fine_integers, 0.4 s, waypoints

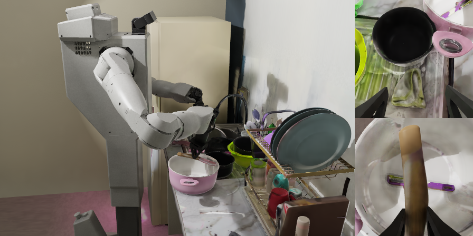R 360 -157 171, -24 12 -96, 49 87 -1, 24. L 416 152 179, 20 -65 -73, -96 -27 -2, 68. Base. Head 0 62. Camera 310 -1657 906, -2 94 -34, 100 2 0
36033,-15659,17072,-7265,-27845,-863,2397,41558,15228,17936,20576,-15678,8242,6756,0,0,0,0,10885

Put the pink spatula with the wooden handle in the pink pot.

34805,-12732,14887,-7265,-27848,-859,0,41617,20172,17669,21189,-13454,9190,6818,0,0,-3,0,10888
